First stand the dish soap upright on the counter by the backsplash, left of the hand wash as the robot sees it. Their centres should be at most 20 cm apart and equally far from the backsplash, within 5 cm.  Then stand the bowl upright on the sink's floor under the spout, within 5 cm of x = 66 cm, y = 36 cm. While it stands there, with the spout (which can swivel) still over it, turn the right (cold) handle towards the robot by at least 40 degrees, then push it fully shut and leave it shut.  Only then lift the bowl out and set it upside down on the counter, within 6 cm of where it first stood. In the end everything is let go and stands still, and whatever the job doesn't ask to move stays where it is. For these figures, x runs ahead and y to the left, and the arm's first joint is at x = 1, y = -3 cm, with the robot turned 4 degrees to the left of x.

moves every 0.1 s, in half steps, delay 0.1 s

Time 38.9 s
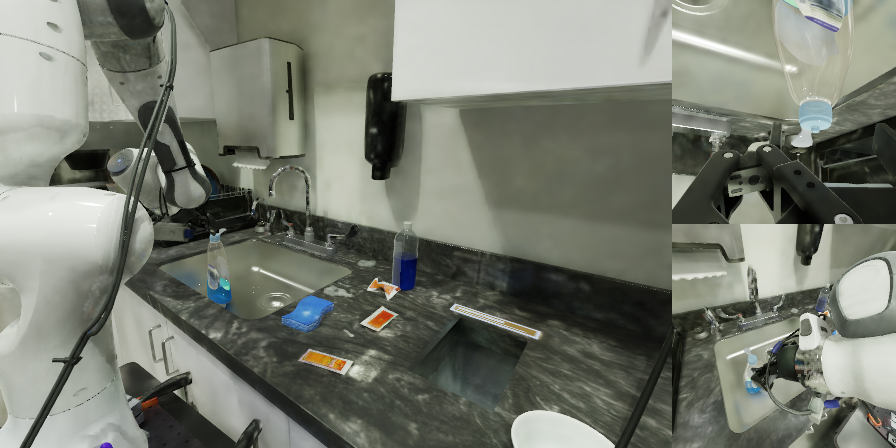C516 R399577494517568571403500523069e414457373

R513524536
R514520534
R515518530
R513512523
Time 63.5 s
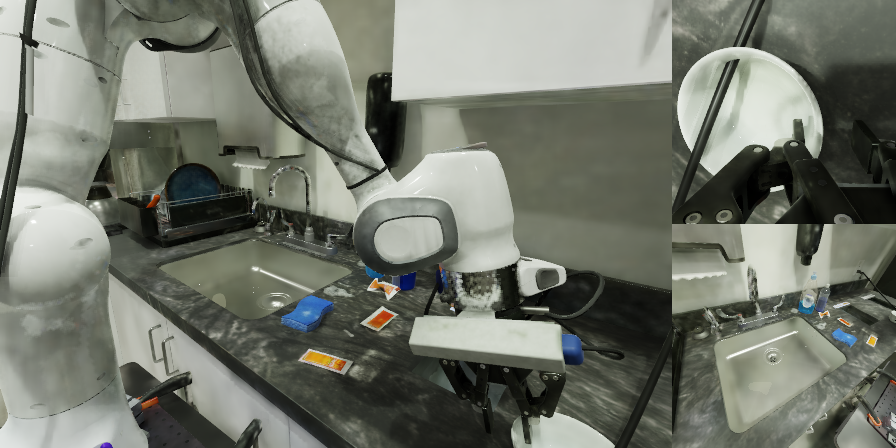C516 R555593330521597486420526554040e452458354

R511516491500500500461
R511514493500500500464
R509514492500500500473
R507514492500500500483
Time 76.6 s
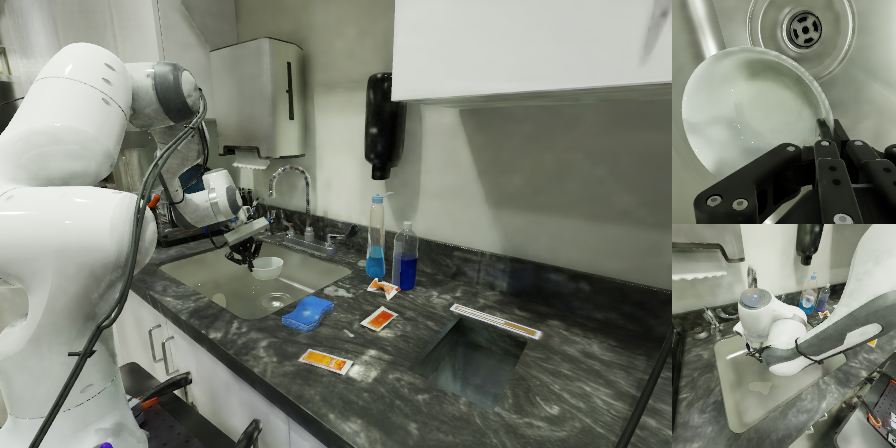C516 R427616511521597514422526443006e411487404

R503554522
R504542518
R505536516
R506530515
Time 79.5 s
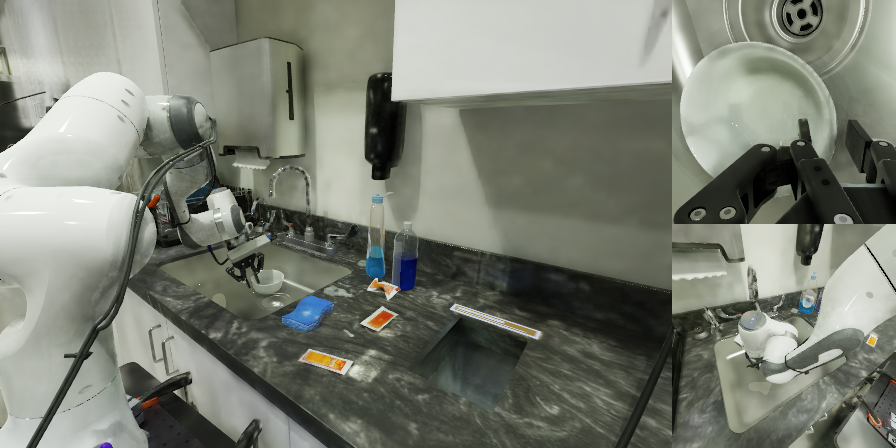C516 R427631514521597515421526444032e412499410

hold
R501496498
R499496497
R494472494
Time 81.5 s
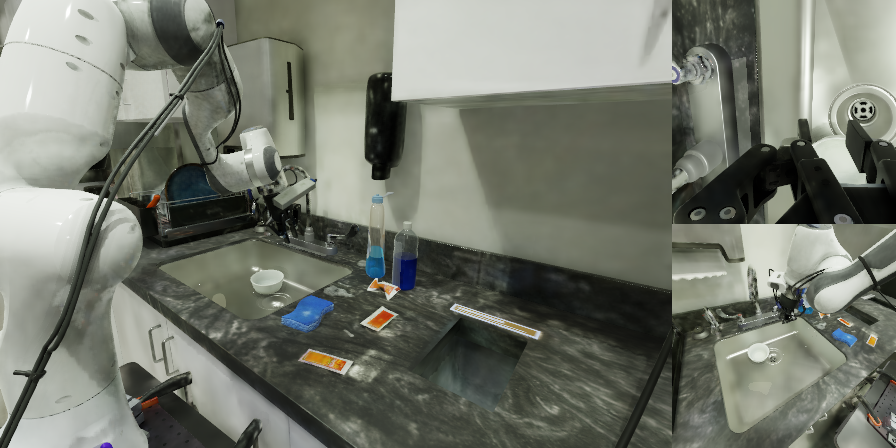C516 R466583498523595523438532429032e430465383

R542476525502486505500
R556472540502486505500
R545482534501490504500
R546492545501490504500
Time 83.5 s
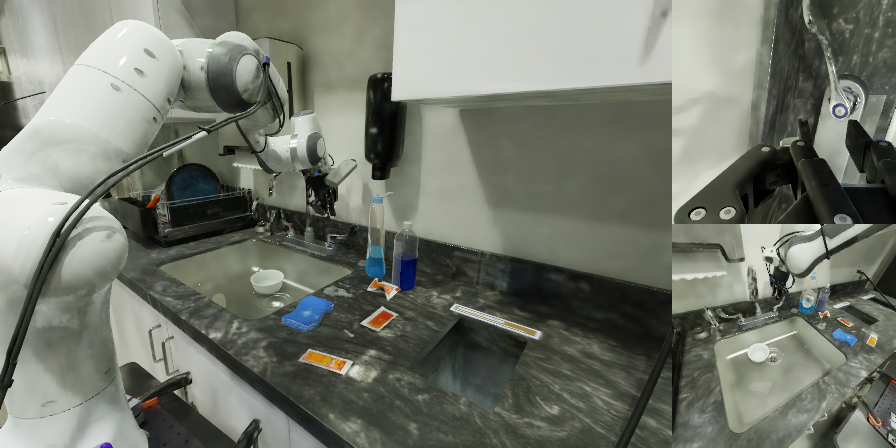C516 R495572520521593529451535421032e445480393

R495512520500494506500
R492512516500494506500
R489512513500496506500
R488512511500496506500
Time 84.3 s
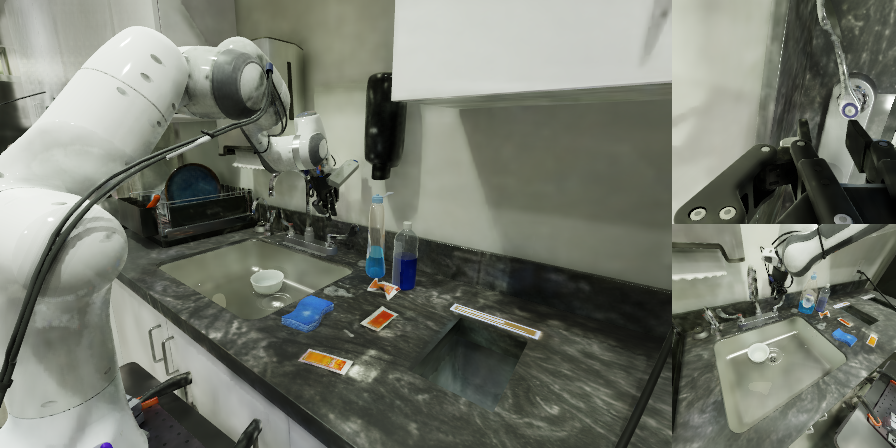C516 R496572522519594529451535420032e446482394

R496504505
hold
hold
hold
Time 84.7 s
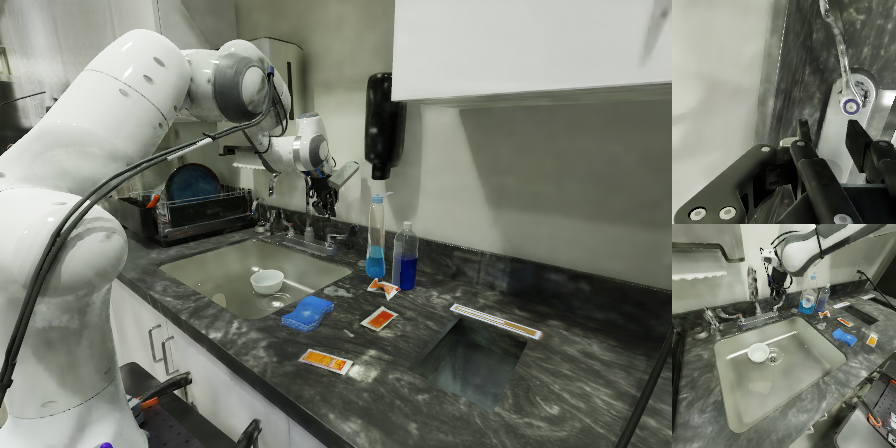C516 R495573523517594530451534420032e446483395

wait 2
R518508489
R536518481
R556532471
R571540465
R558552471
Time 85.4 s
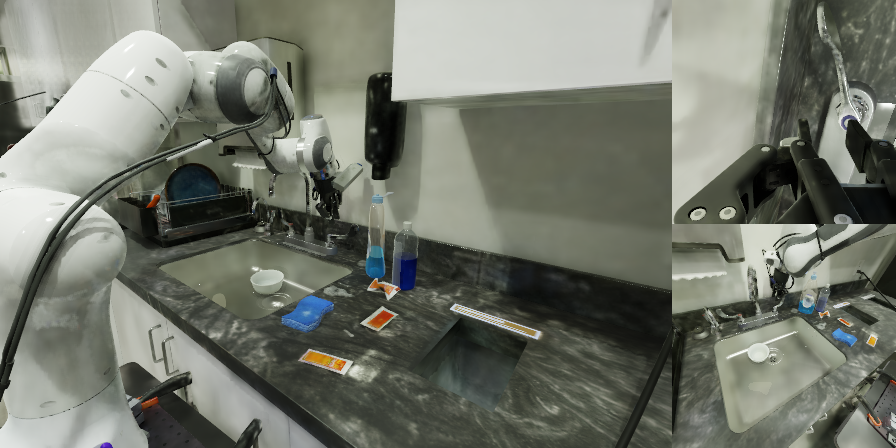C516 R500575521517594528451533419032e448484395

R538556481
R515562494
R500564500
R496562501
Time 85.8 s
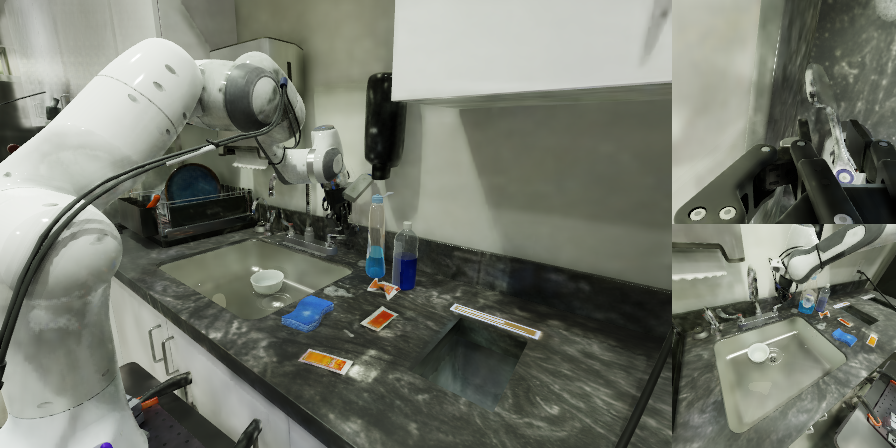C516 R506584518517595527451532419032e452487395

R498562499
R501542498
R503522497
R505506498504500495492
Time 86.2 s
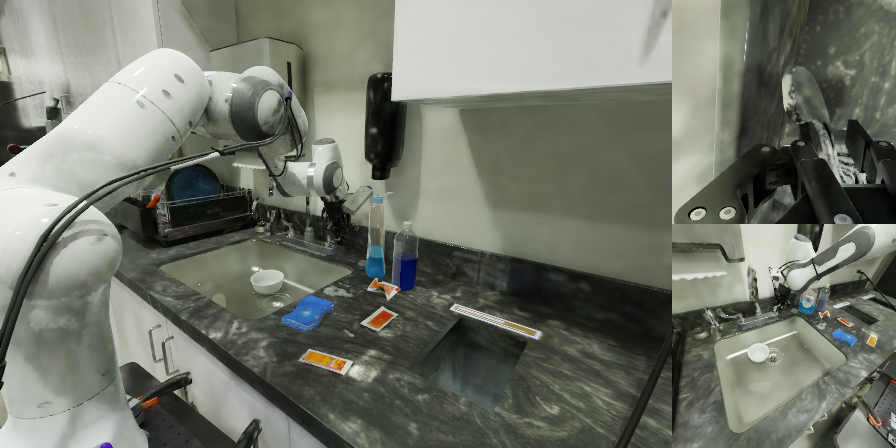C516 R505592518515595528451532419032e453491397

R506498496504500495492
R506496496504500495494
R506496496502500494500
R504498495
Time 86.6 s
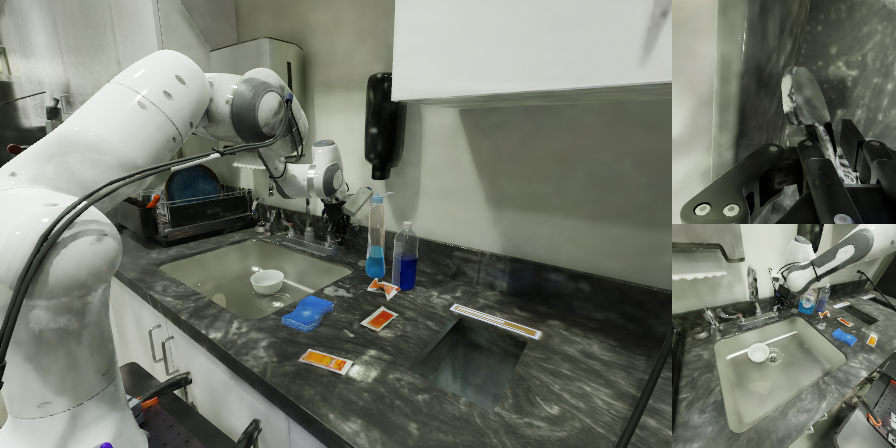C516 R505593518516595528451533419024e453491397

R500498494
R498498493
R498496493
R498494493
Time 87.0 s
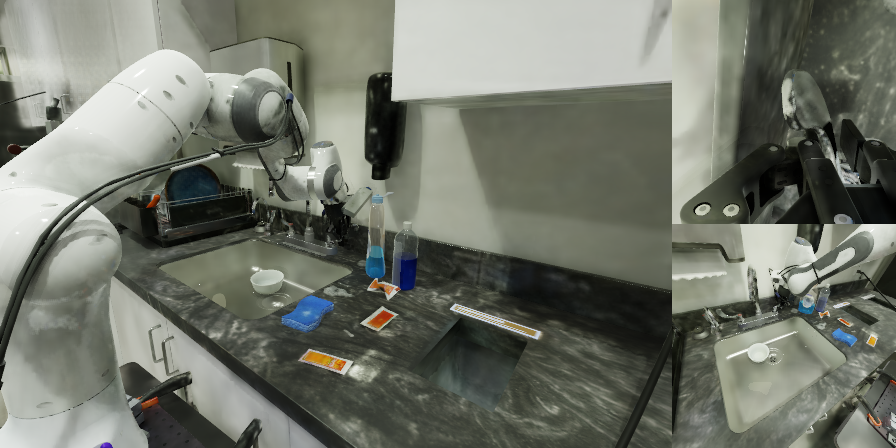C516 R506593518518594529452534419024e453491397

R498494495
R494496487497508501500
R488498479494516504500
R483502469492526506500
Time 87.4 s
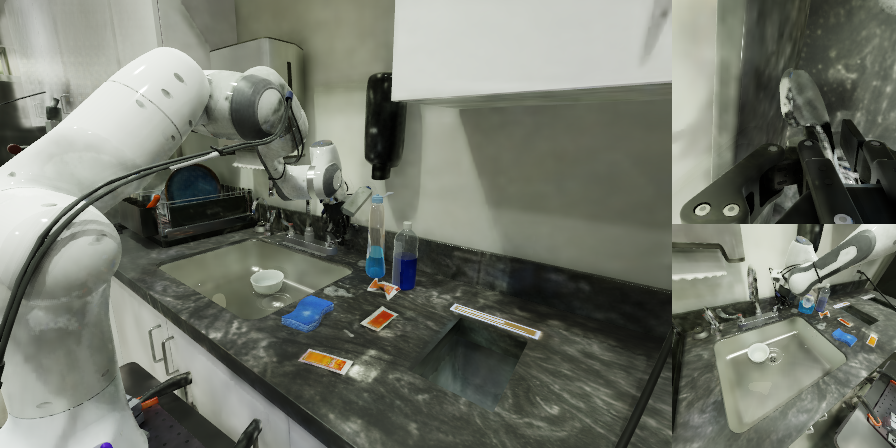C516 R506592518518594529450534421025e453490396

R476502458487532508500
R469504454485540507500
R464504452482546509500
R460504457483550507500
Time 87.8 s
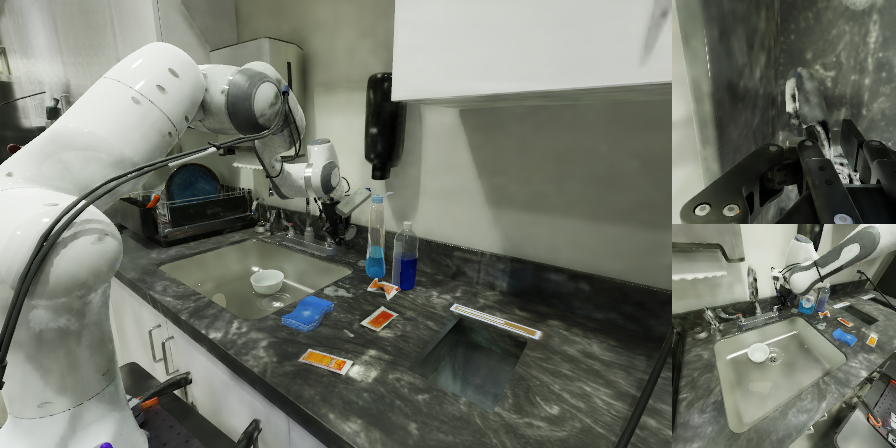C516 R504592515518595525436531429025e451488396

R456506462485552506500
R453506463488542504500
R449506464489532502500
R445506462490524503500
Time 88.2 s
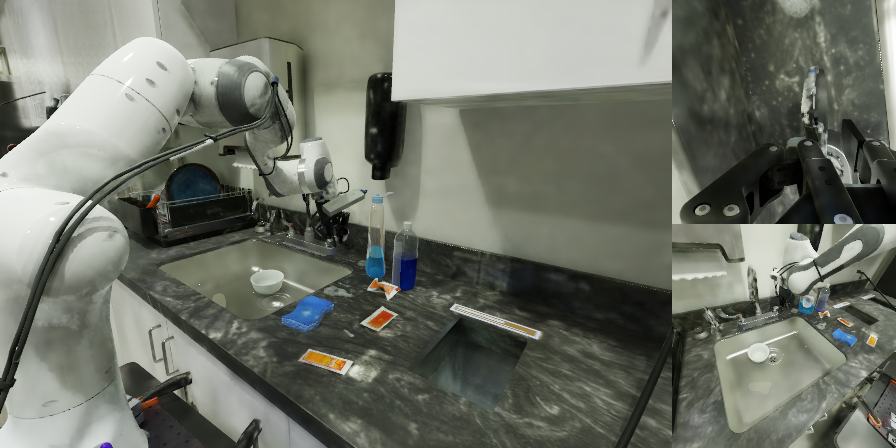C516 R500592511521596518421527446025e447485396

R443506462491520501500
R450506466491512501500
R457506471491506501500
R466508476491502501500
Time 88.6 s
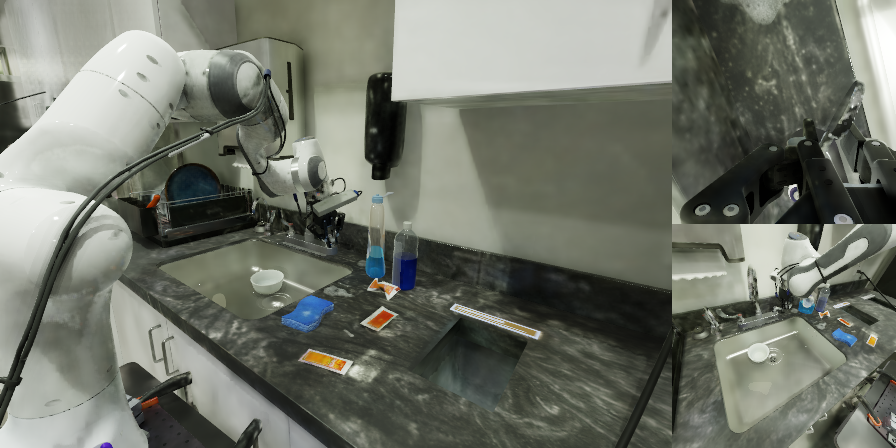C516 R496592508522596515416527454025e444483396

R471508480491502501500
R474510483491500501500
R484510492491500501500
R491510497491500501500
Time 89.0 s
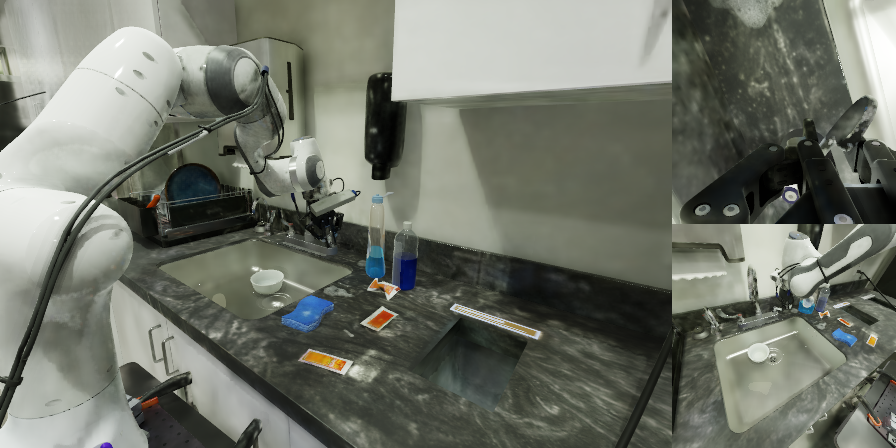C516 R495591507522596515415526454025e444482395

R496510501493500502500
R497510501493500502500
R502510507493500502500
R507508511493500502500
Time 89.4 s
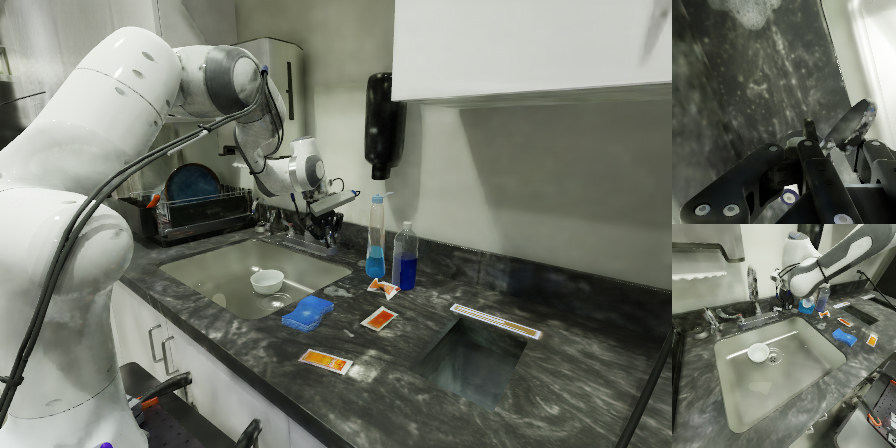C516 R495592507522597514415526454025e443481395

R511508517
R515506524
R514506528
R513506530
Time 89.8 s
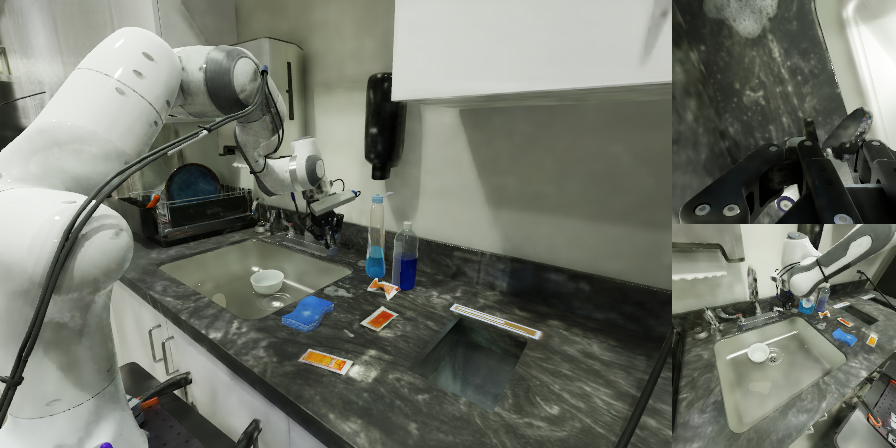C516 R495592505522597511415525454025e443482395

R512506527
R512506527
R510506527
R511506525
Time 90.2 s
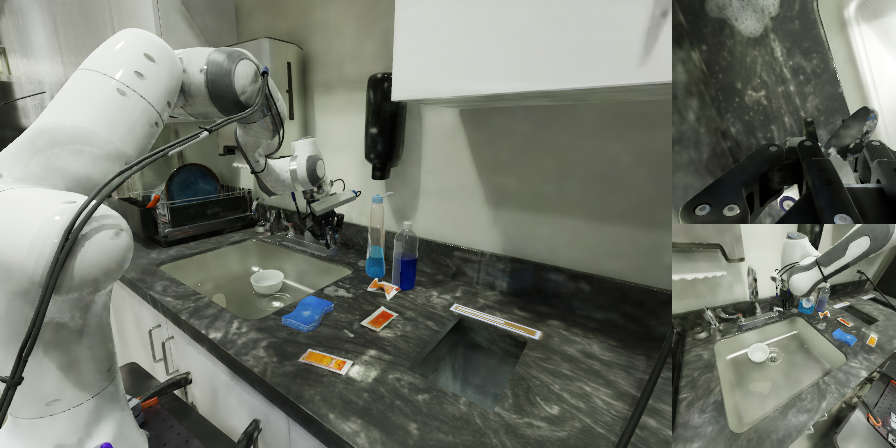C516 R496592506522597511415524454025e444482396

R510502527
R509494529
R509484524
R507482517
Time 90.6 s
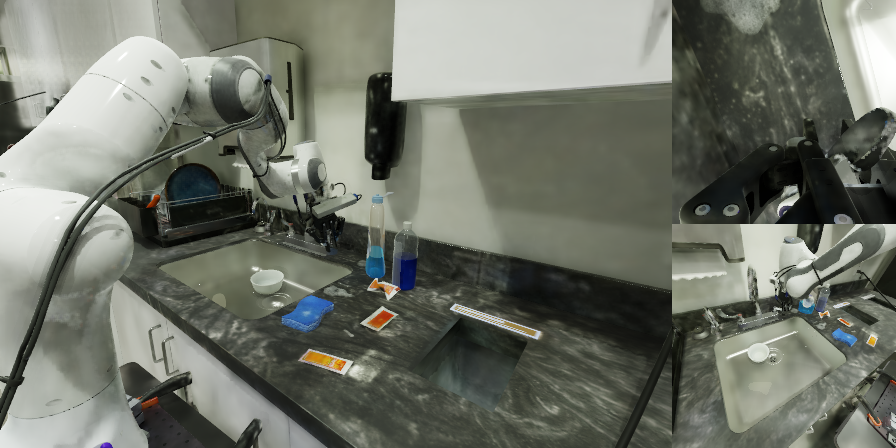C516 R496595507521597510415523453025e444485397

R506484508
R502492501
R503496499
R503498497
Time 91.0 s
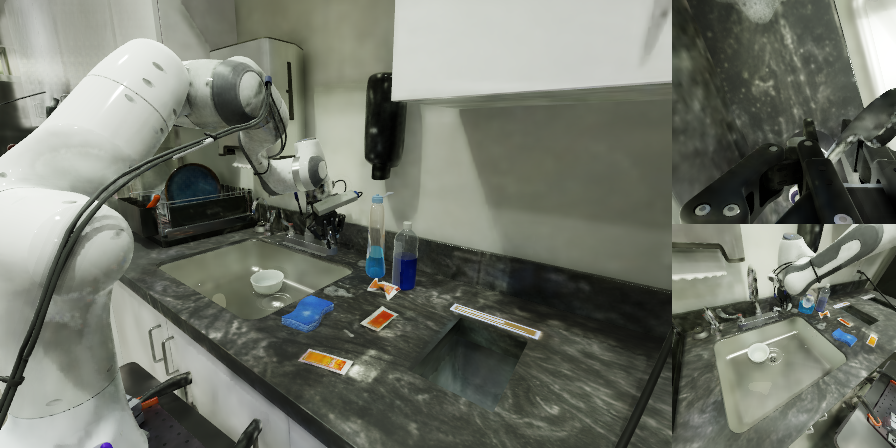C516 R497593509521597511415524453025e444486398

R503498497
R503498497
R503498497
R503498497
R503498497
R503498497
R503498497
R503498497
R503498497
R503498497
R503498497
R510494501503496497500
R515492505504490493500
R521490507508484490500
R523488512508482488500
R525486515509480486500
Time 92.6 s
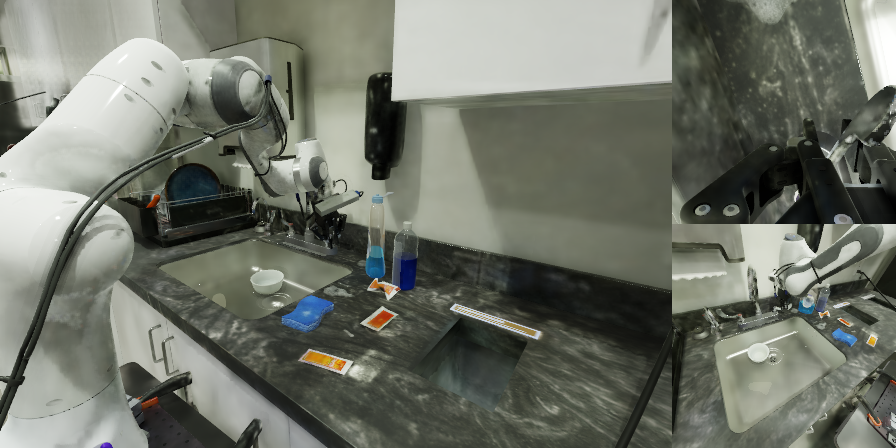C516 R498593510522597513417526451025e444486398

R526482517509478486500
R525480519509472486500
R524478523511468487500
R523474525511464487500
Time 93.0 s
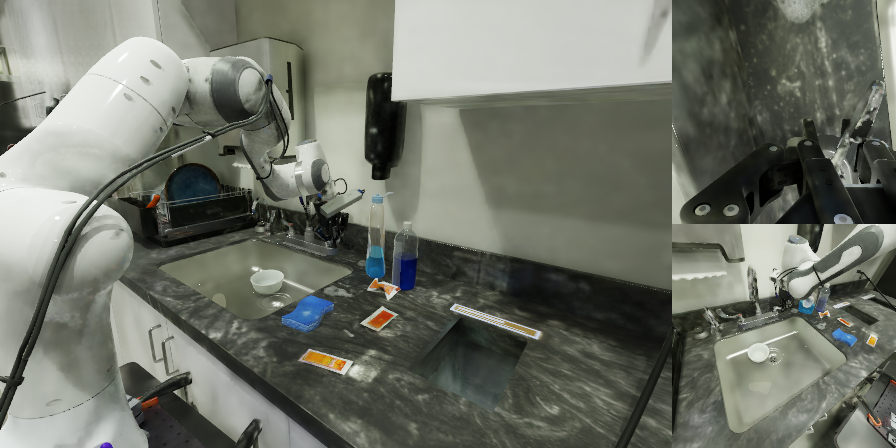C516 R502593511526595519424532444025e445485397

R520472528513462487500
R516470529512460489500
R514468532512460489500
R514466534511460491500
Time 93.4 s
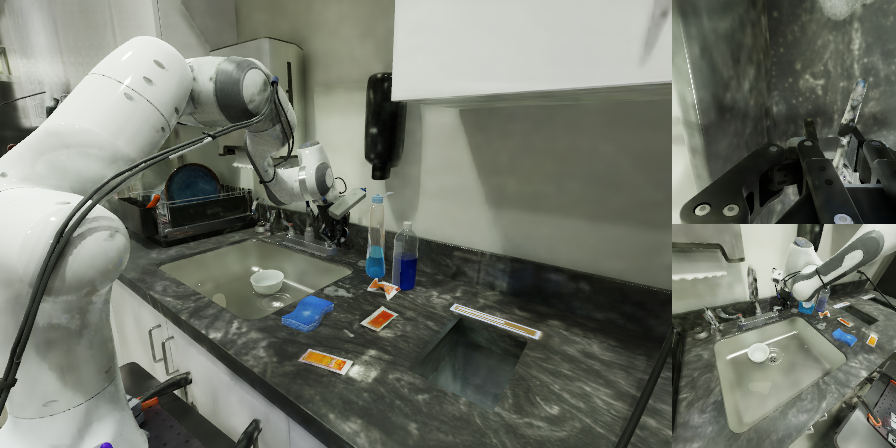C516 R504592513526593526436537433025e448485396

R514464539513460492500
R517462544513468494500
R518460546513476494500
R519458551510484495500
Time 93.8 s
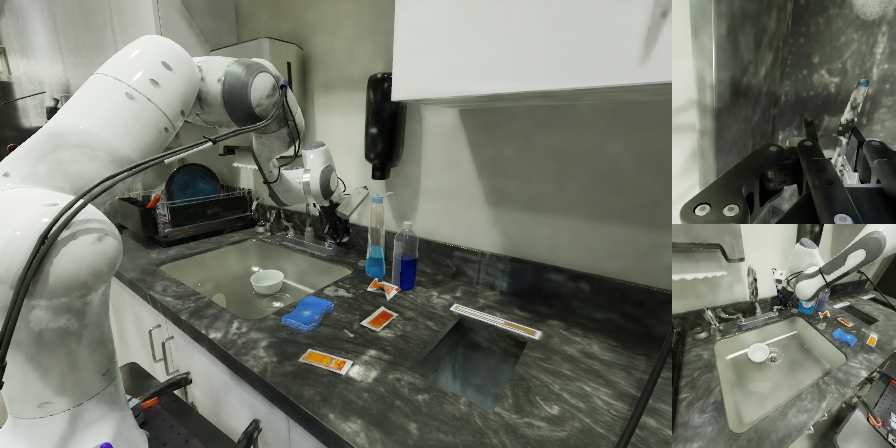C516 R505592514523592532448539424025e451486394

R521456556510490495500
R522456560510492495500
R522454565510494497500
R522452567510496497500
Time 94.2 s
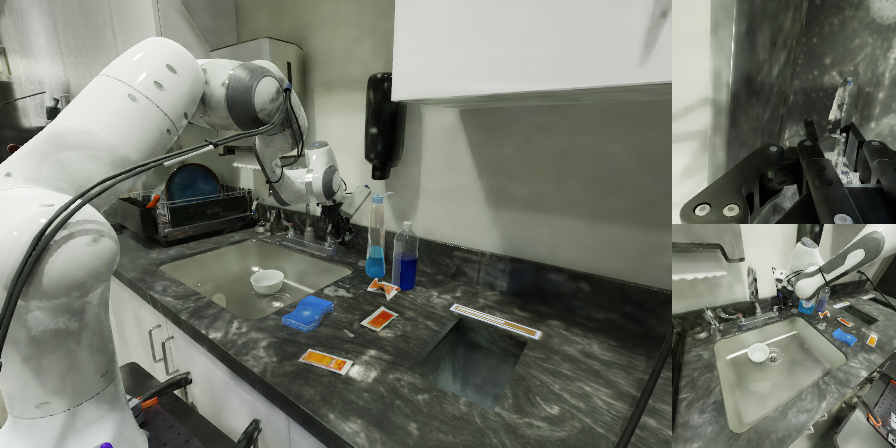C516 R506591516522592533452540422025e453487394

R521450568510498497500
R519448570510498497500
R520446572511498498500
R521444575511498498500
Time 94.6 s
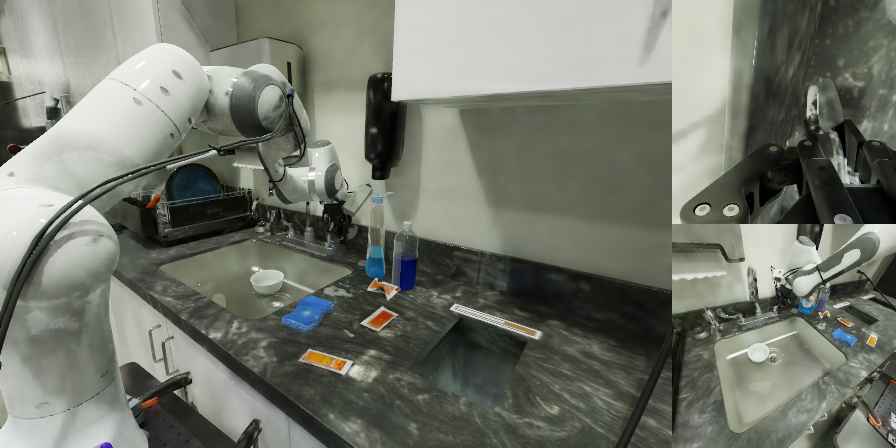C516 R508591518522592532452539421025e454489395

R520442577512498496500
R519442574514498496500
R522440579516498495500
R524436584518498496500
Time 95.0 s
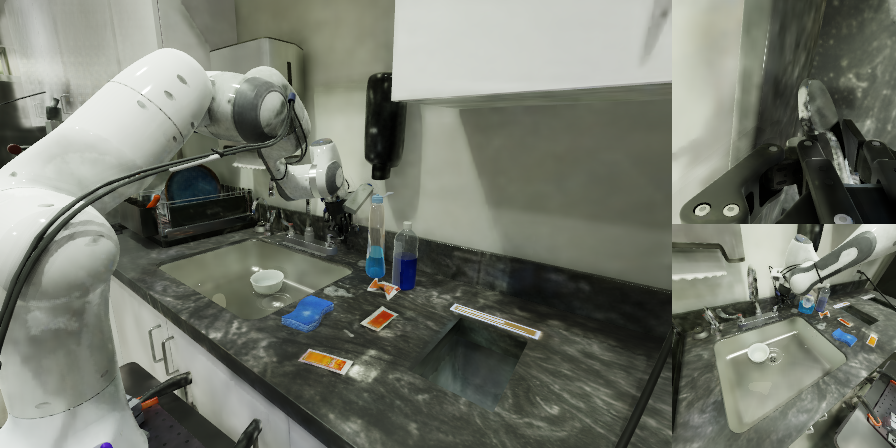C516 R508591519521593529452536420025e454491396

R525436589521498494500
R527432594523498495500
R530430599523498493500
R531428601525500494500
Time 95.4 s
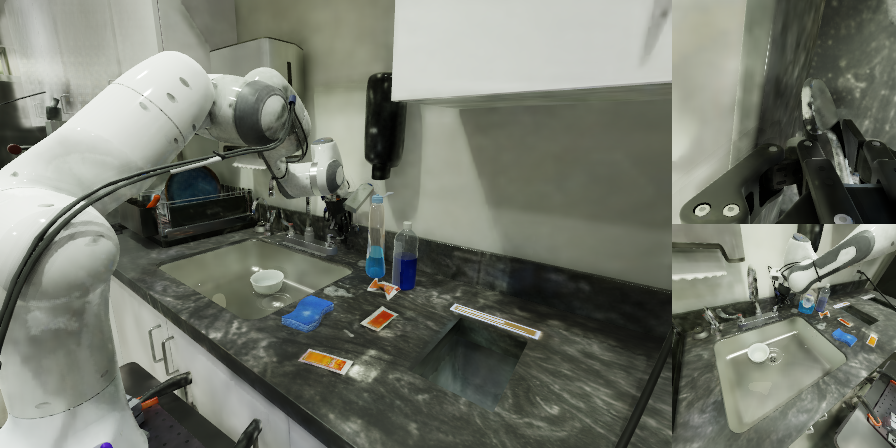C516 R508591519520594527452533419025e454492396

R531428601528500493500
R500500500500500500500
hold
hold
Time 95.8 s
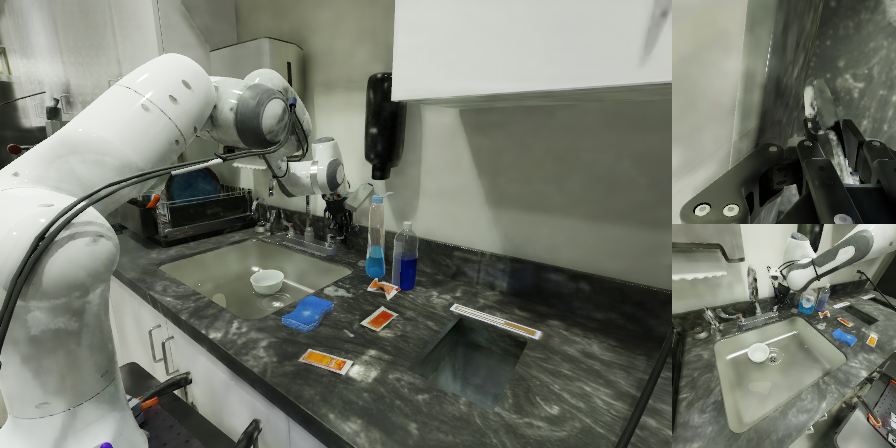C516 R508591518520595525452531418025e455493397

R497500501
R490500503
R488502504e495500502
R488502504e494500504
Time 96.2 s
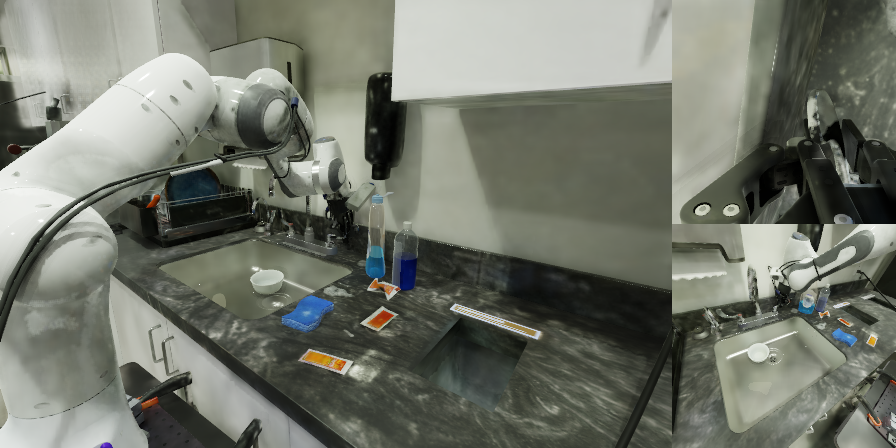C516 R510591518520595525453532418025e455493396

R490502505
R490502503
R492500504
R495500502
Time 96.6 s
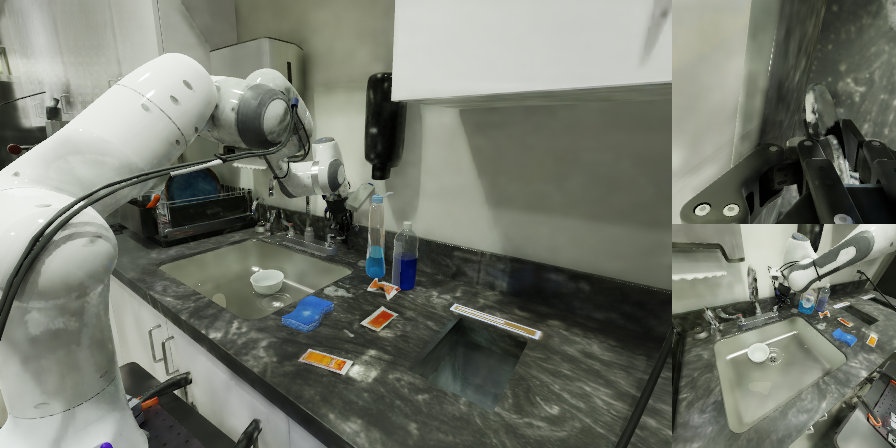C516 R509591518520595525453532418025e455493396

hold
hold
hold
hold
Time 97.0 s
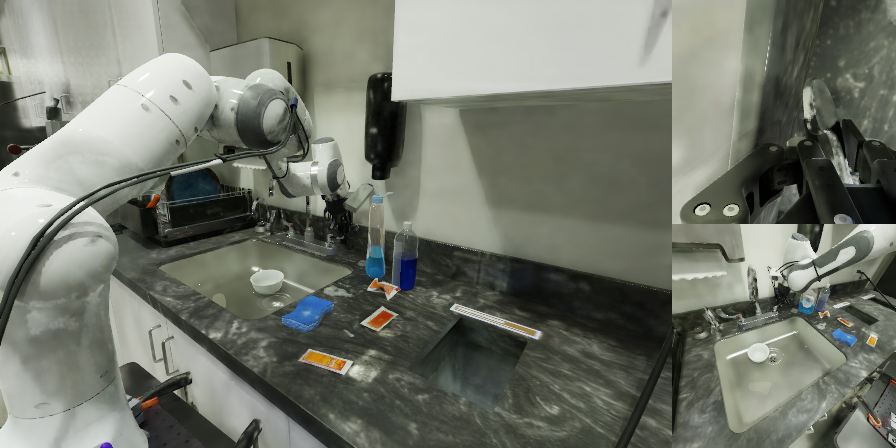C516 R508591518519595526452532418025e455493396

hold
hold
hold
hold
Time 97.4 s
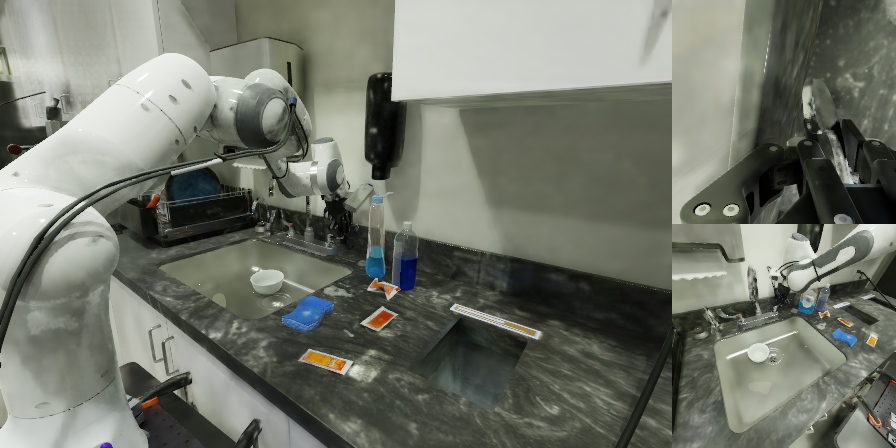C516 R508591519520595525452532418025e454492397

hold
R496480494
R492462487
R487438481
R483418475
R476408471
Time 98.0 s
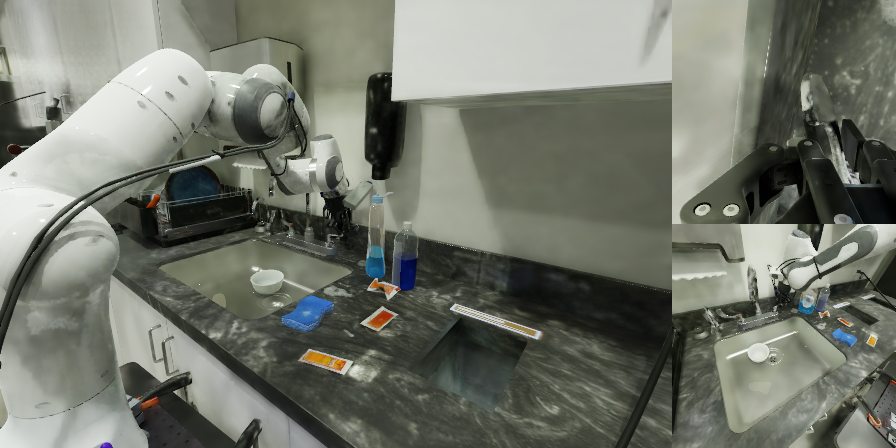C516 R507588518520595525452532418025e454490395

R468408464501498504500
R443442449502496511511
R423478436504494520511
R419500432506494521509
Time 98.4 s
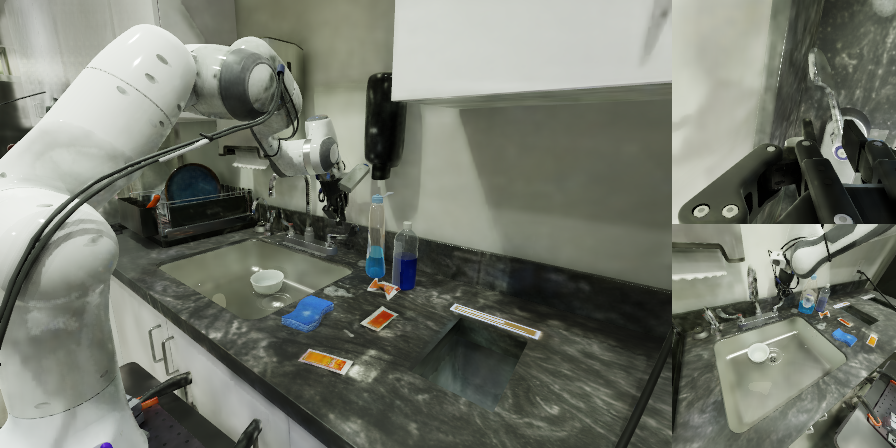C516 R503574516518594529452534419031e451481390

R418514432509494522500
R413518432513492523500
R409520433514492526500e515450431
R429514442511494518500
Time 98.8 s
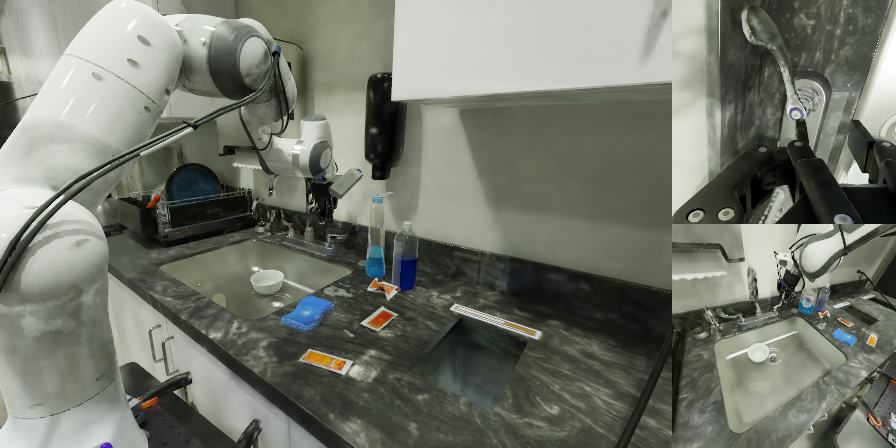C516 R491576510506594535449533420036e451473383

R428514446511494518500
R422514450514492520500
R409518452517490525500
R429514459513492517500
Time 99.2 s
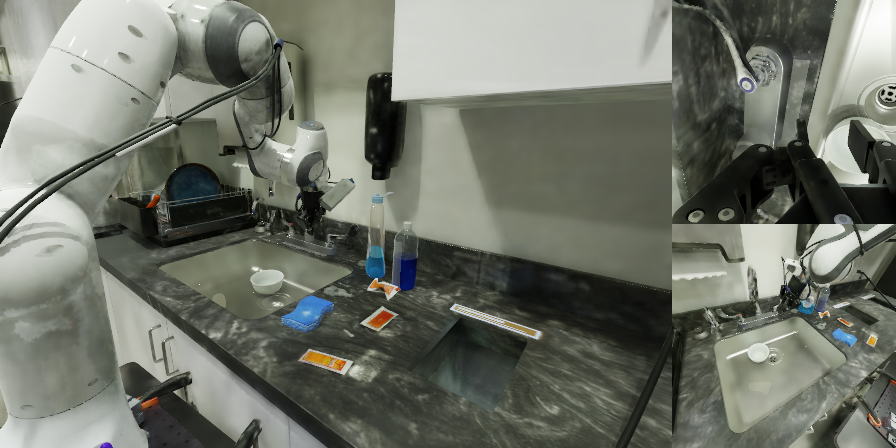C516 R480579504495591541447533421036e453469377

R432520464514492520500
R427524473516492522500
R419528479519492525500
R416540493522492529500
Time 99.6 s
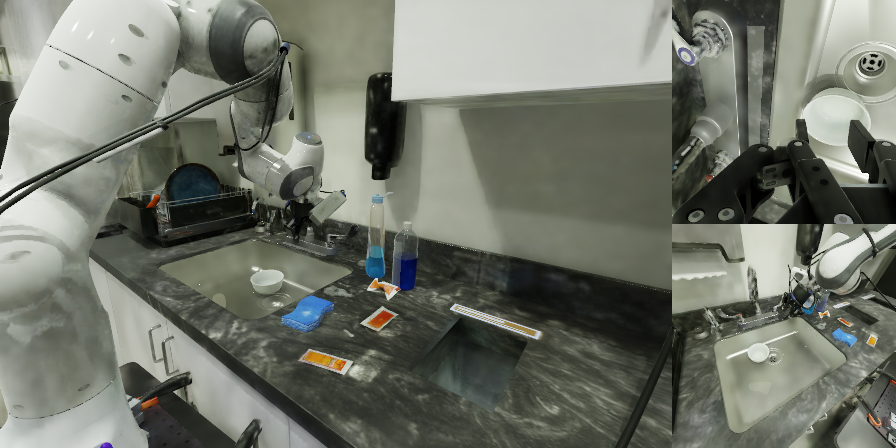C516 R469583498484587547446532422036e457469372

R418548504525490532500e613580471
R423548514527490532500e621600474
R430550527529492533500
R437548538531492534500
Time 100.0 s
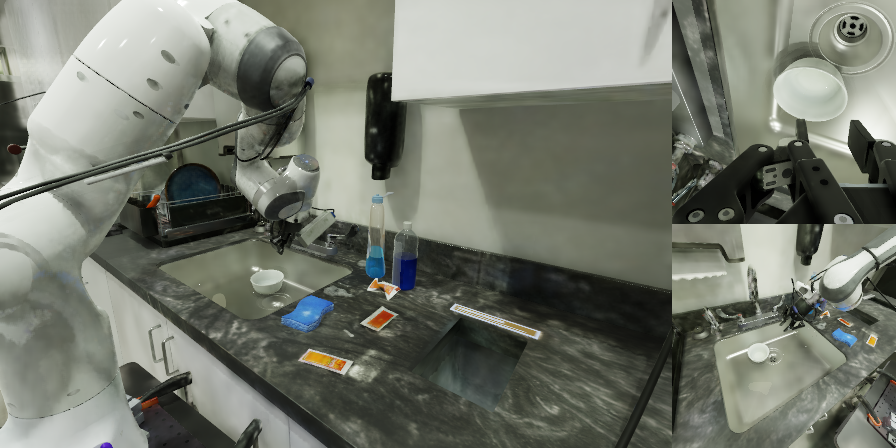C516 R457592495471580552445530422036e467476369

R438546545531492534500
R439544549533492534500
R448536554531494532500
R460526556530496529500
